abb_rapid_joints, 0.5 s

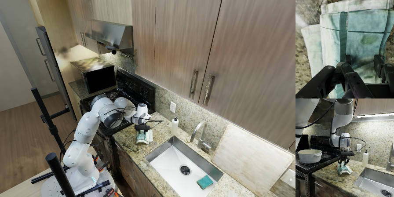R joints -43 28 47 -126 -30 143 -21, 544 48 60, -1 2 -100, -72 69 2, 40. Camera -61 -755 1108, 54 64 -54, 77 -64 0
MoveAbsJ [-43.3,27.5,47.1,-126.5,-30.3,143.0,-20.9], vmax, fine, tool0;
g_MoveTo 40.3;

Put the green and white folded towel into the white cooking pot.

MoveAbsJ [-48.3,5.1,61.2,-125.0,-7.6,123.7,-24.0], vmax, fine, tool0;
g_MoveTo 0.0;
